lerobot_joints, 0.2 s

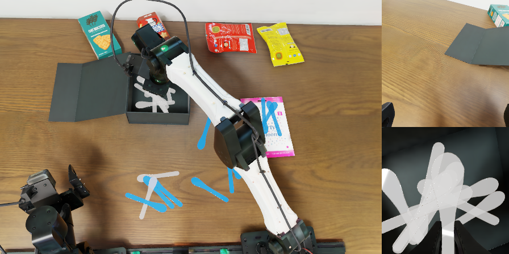R joints 32 148 138 -66 0 -35, 479 38 67, 22 12 -97, 90 -40 16, 11. L joints 11 1 7 -29 -3 -7, 211 304 135, 89 25 -39, 30 -95 8, 90. Camera 31 45 924, 33 -10 -94, -11 -99 7
{"right_j1.pos": 31.9, "right_j2.pos": 147.8, "right_j3.pos": 138.2, "right_j4.pos": -66.0, "right_j5.pos": 0.4, "right_j6.pos": -35.0, "right_grip.pos": 12, "left_j1.pos": 10.6, "left_j2.pos": 0.9, "left_j3.pos": 6.8, "left_j4.pos": -29.1, "left_j5.pos": -3.4, "left_j6.pos": -7.1, "left_grip.pos": 100}

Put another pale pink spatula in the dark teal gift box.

{"right_j1.pos": 31.2, "right_j2.pos": 151.5, "right_j3.pos": 140.3, "right_j4.pos": -66.7, "right_j5.pos": 0.6, "right_j6.pos": -34.3, "right_grip.pos": 0, "left_j1.pos": 10.6, "left_j2.pos": 0.9, "left_j3.pos": 6.8, "left_j4.pos": -29.1, "left_j5.pos": -3.4, "left_j6.pos": -7.1, "left_grip.pos": 100}
